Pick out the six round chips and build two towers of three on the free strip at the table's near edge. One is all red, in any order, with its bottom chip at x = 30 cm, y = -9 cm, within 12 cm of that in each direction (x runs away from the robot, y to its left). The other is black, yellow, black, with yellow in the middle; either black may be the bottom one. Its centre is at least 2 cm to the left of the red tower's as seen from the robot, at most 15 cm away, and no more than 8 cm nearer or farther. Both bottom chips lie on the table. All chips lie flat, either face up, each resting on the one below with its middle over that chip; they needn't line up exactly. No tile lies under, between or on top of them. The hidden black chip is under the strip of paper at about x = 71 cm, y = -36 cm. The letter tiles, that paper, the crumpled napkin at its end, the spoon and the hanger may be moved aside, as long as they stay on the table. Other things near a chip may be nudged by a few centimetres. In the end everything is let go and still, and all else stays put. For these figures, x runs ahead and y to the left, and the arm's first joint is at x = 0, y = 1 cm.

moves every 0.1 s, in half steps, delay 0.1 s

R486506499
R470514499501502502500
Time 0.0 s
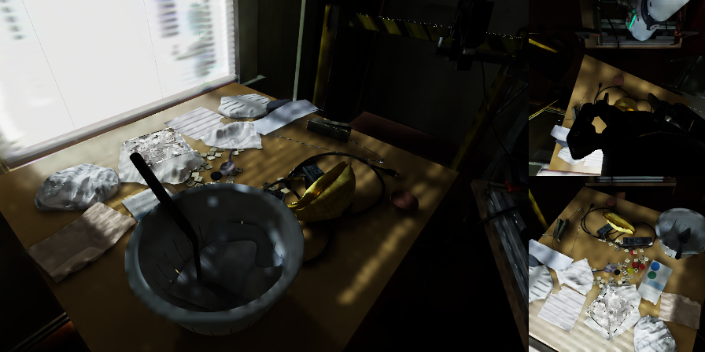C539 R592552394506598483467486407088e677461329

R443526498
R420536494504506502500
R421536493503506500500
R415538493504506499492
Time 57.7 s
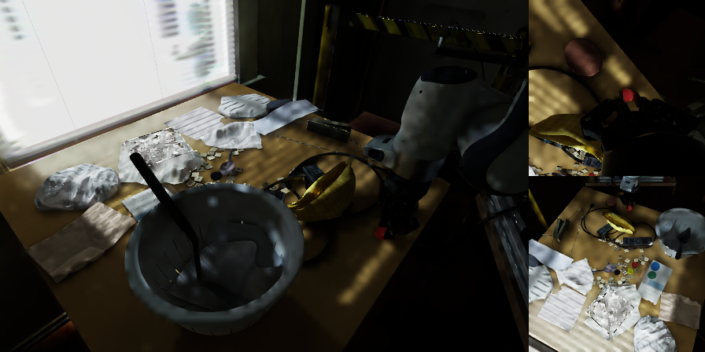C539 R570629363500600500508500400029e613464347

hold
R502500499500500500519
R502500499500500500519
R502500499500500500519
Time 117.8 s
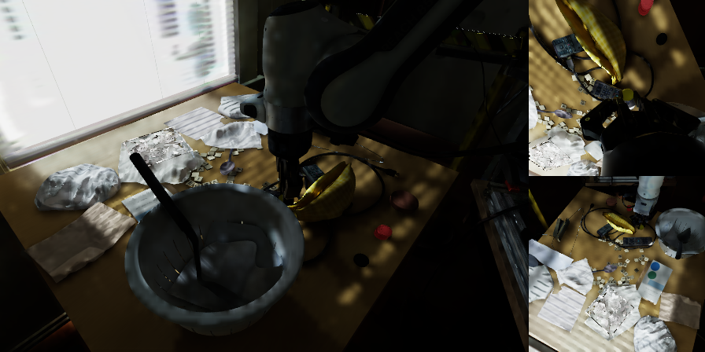C539 R516610367503600499514499401029e602469345

R584478448502528506490
R569476458504522507490
R570484456504520507490
R573490457504518507490
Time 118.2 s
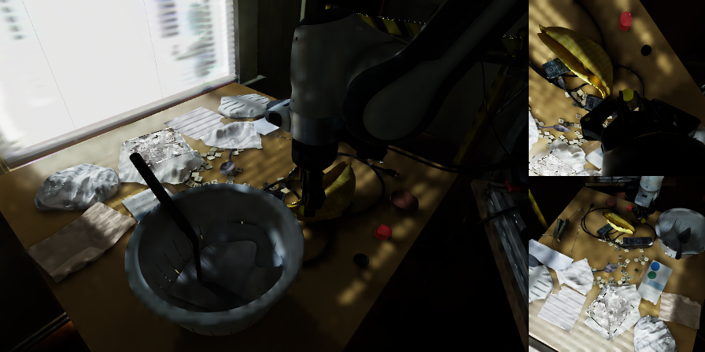C539 R526611360503600499504499400029e608466342

R581498453504516507490
R566494463504512507490
R560500465504512507490
R552504469504512507490
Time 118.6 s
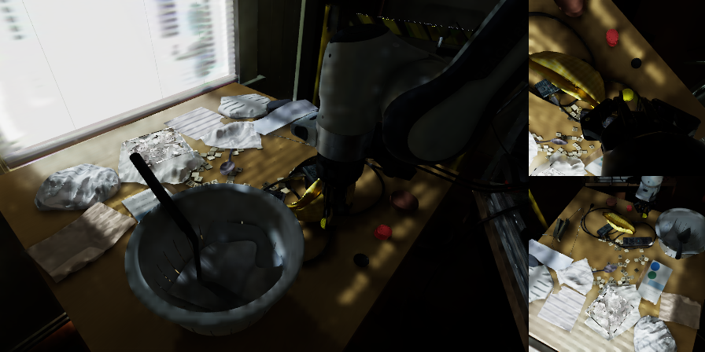C539 R537614354503600499499499400029e612464341

R548508470504512507490
R542506472504510507490
R533502475502510509490
R521494482501508507490
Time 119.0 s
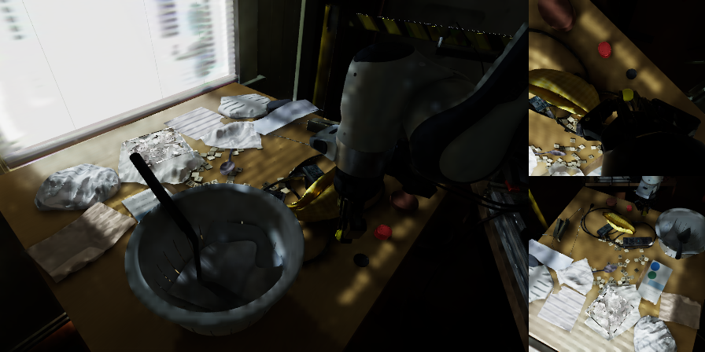C539 R544618350503600499495499400029e613463340

R516492484501508507490
R511490483501508507490
R510490481501508507490
R510492481501506507490
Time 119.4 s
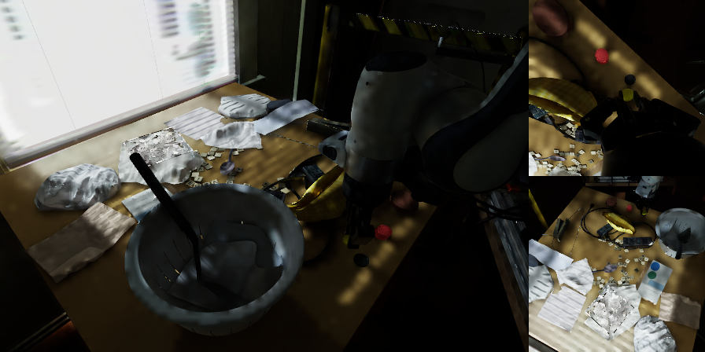C539 R547620349503600499493499400029e613463339

R510492481502506506490
R509494482502508506490
R507492484502508506490
R503490487501506507490
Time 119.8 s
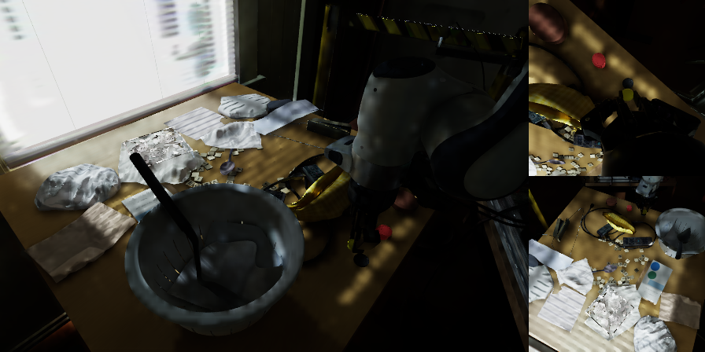C539 R549622348503600499492500400029e613463339

R498488491501504507490
R496488493501504507490
R495486494502504506490
R495486494501504504490
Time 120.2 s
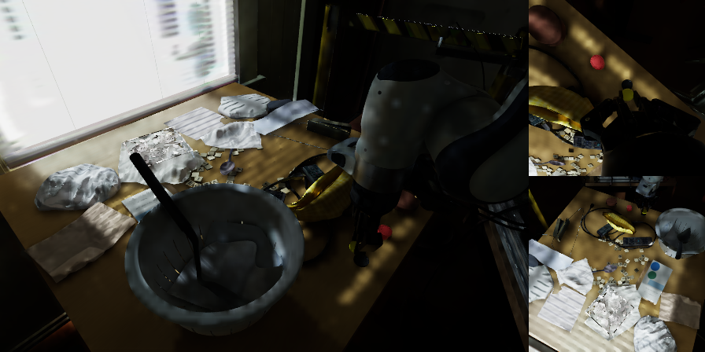C539 R550622347502600500492500400029e613463339

R496486493
R499486496
R500488497
R502492499
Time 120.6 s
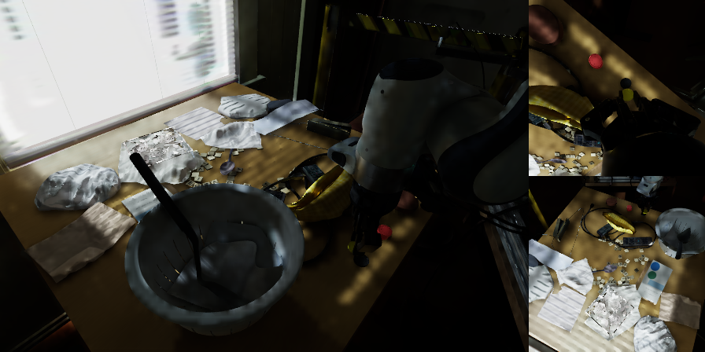C539 R549621346501600500490500400029e613463339

R503496500
hold
hold
hold
